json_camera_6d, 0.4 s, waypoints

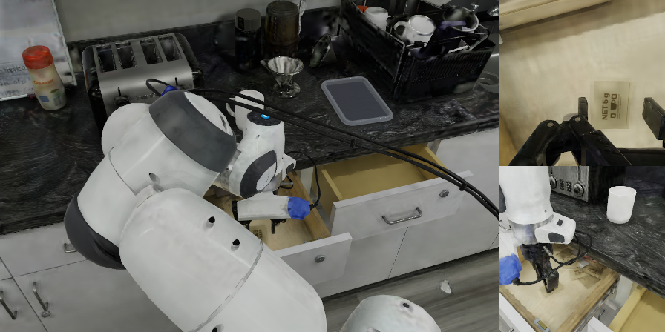R 27 159 1117, -1 75 67, -100 3 -5, 58. Camera 773, 0 -73 -68
{"arm": {"position": [0.027, 0.159, 1.117], "rotation": [0.055, 0.665, -0.745, -0.998, 0.030, -0.046], "gripper": 0.058}}

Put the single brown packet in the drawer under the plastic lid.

{"arm": {"position": [0.025, 0.153, 1.128], "rotation": [0.057, 0.677, -0.733, -0.998, 0.036, -0.045], "gripper": 0.058}}
